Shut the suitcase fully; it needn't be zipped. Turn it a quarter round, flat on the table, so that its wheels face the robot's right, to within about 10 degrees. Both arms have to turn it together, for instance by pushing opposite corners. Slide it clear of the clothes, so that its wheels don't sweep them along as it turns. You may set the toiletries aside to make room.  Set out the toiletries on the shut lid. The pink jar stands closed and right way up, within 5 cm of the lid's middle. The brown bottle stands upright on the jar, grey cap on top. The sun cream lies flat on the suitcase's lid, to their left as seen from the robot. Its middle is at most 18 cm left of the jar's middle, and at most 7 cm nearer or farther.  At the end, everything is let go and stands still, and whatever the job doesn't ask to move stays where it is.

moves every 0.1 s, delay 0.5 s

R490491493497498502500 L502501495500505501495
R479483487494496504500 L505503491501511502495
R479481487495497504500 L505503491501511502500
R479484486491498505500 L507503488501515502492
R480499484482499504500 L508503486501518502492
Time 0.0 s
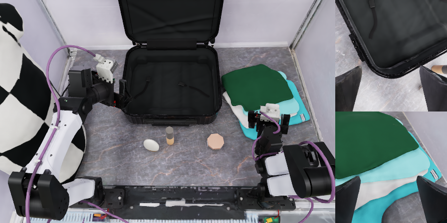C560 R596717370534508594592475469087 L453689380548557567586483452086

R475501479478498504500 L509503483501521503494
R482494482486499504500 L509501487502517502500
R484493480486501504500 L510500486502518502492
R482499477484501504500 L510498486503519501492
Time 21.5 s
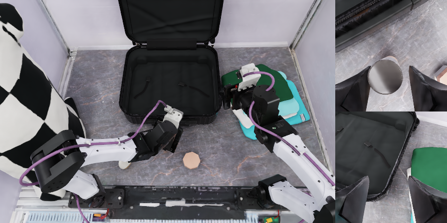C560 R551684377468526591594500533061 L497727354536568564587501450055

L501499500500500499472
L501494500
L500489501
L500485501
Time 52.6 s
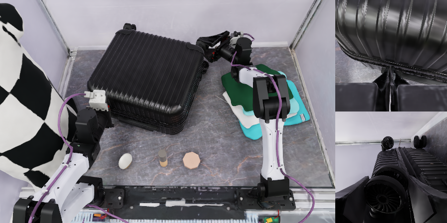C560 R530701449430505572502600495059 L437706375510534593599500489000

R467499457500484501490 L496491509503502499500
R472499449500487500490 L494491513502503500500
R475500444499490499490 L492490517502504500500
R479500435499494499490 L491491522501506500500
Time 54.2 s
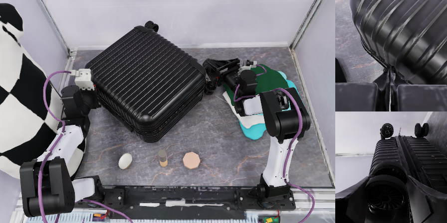C560 R537701417455505589501600495053 L423702392505539592600501494000

R486498441501504499490 L545507517494535495500
R483498441501503498490 L548509514495537494500
R481499442501502498490 L551509512496538493500
R478499445502502498490 L553510509496539492500
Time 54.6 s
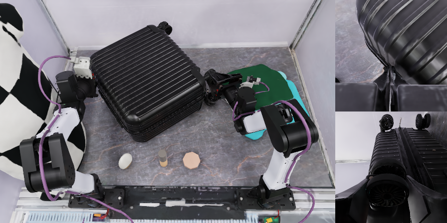C560 R538701401469505595499600495051 L422701405518542589598501480000

R477498449502501499490 L555509506496538491500
R480498461 L551510497495534490500
R479497466502497499490 L551510493495532490500
R479497470502496499490 L550510489494530490500
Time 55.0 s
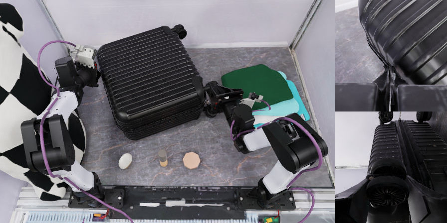C560 R537701387481505598499600495051 L426700416533544584593503462000

R478496472502496499490 L549510488494529490500
R477496473502495499490 L548511487493528490500
R478495476502493499490 L546512484493526490500
R478495478502492499490 L546512483492525490500
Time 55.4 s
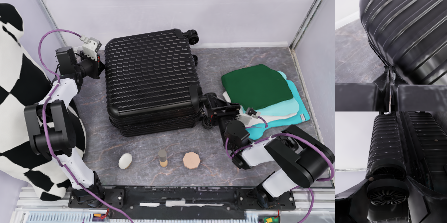C560 R534701377489505599499600495051 L429699424545543578585504448000

R478495481502491499490 L545513481492523490500
R478495482502491499490 L544513481492522490500
R477494482502491499490 L543513481492522490500
R476494482502491499490 L543513482491522490500
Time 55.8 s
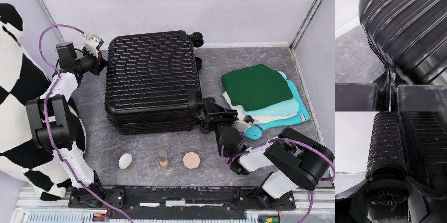C560 R532701372495504600499600496051 L432699427553542574580505440000

R477494484502490499490 L542513481491521490500
R479494487502490499490 L541514479491520490500
R481494490502490499490 L540514477491518490500
R481494491502490499490 L539514476491517490500
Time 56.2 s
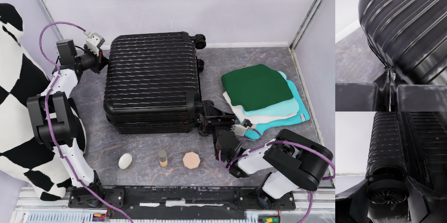C560 R531701369498504600499600496051 L433698429557541571576505435000

R481494491502489499490 L539514476491517490500
R481494491502489499490 L539514476491517491500
R482494492502490499490 L538514477491517490500
R483494493502490499490 L538514476491516490500
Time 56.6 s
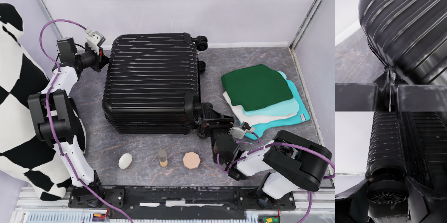C560 R529701367499504600499600496051 L434698431560541568574505432000

R484494494502490499490 L538514476490516490500
R485494495502490499490 L538514476490516490500
R485494495502490499490 L538514476490516490500
R489495496502493499506 L524510482493512492500
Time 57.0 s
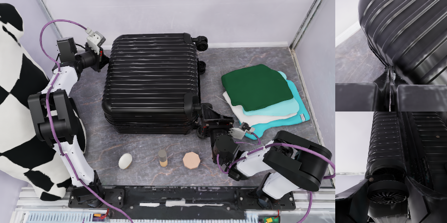C560 R529701367498504600499600496051 L434698431560541568573506432000

R493497497501495499500 L511507488495508495500
R493497498501495499500 L511507489495508495500
R496498499500498500536 L499504494497504497500
R500500500500500500536 L487500500500500499500
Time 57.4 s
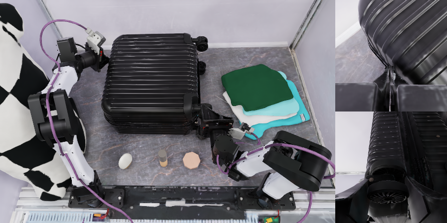C560 R529701366498504600499600496051 L434698431560541568573506432000

R502500490496498498528 L486487494499497500500
R507502482492498494500 L485474488497494500500
R508505482491498493500 L488475486496494500500
R511514479487498490500 L486464481495491501514
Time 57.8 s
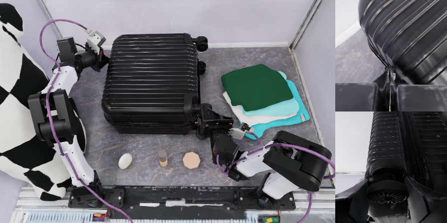C560 R528701366497504600499600496057 L434698431560541568573506432000

R514520478486499488500 L484454477495488502505
R514522473484498486500 L483449474494486502505
R513524480486500486500 L485461477495488502500
R513531487487501481500 L488468472494491503509
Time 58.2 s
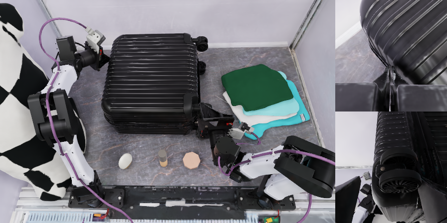C560 R526697362491503600498600496086 L434697431560542568573506432000

R513538491489502477500 L490476466491493504509
R512538489491501475500 L491477459489493506507
R511532489494500475500 L496477451491499509520
R511524492497500476500 L501480445493504512519
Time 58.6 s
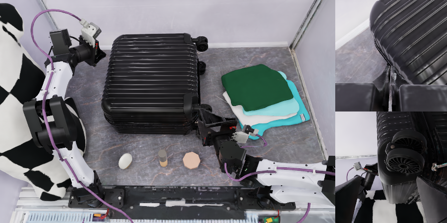C560 R526693353482510598500600490086 L432684427554544572578507438002

R512521495499501476500 L503488444494508513514
R511522495500501474500 L505497443494511514520
R511522494501500474500 L506503443494513515519
R511520496501500475500 L505507448494512514514
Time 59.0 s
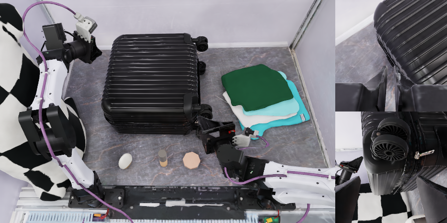C560 R525699348478520596515597483086 L430676421548549573581506442013

R511521496501500475500 L506511446493513514517
R511521496502500474500 L507516444492514514516
R511520496502501475500 L506520446491513513512
R512520497502501474500 L506523444490514514512
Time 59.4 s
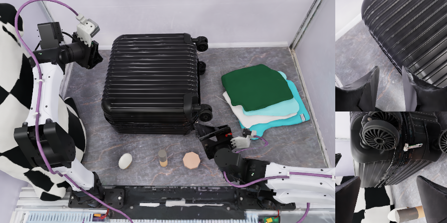C560 R524702344475524594531594484086 L434669408548555568575514435041

R513520497503501474500 L506523442490514515512
R513519498503501475500 L505524446490513514509
R513520497503500474500 L506525443490513514508
R513518497503500474500 L505526443491514514507
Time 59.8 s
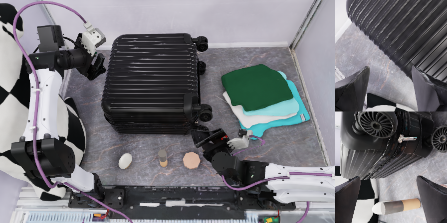C560 R523705340472527592546588488086 L438666396550561562564523426064

R513517498504501476500 L504526446491513514506
R514518498504501475500 L504527445491513514500
R515519498504501474500 L504528445490513515500
R515516499504501475500 L502529447490512514500
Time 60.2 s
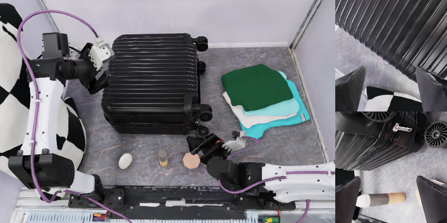C560 R522709337471530591561579493086 L443668383550568553549528418076

R514515499505500475500 L502530446490512515500
R515516499505500474500 L501531446490512515500
R516516500506500475500 L500531448490512515500
R515516499506500474500 L499532448490512516500
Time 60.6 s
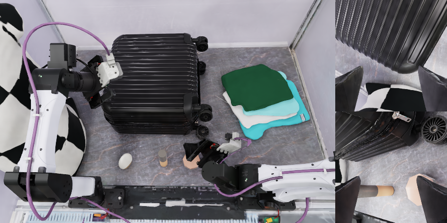C560 R520713333469535589575566500086 L448670369548575544532532411082

R516516498507499473500 L498534449490512518500
R516513500507500476500 L496533456490510517500
R516514500507500474500 L494536458490510519500
R516514500507499472500 L492538461490510521500
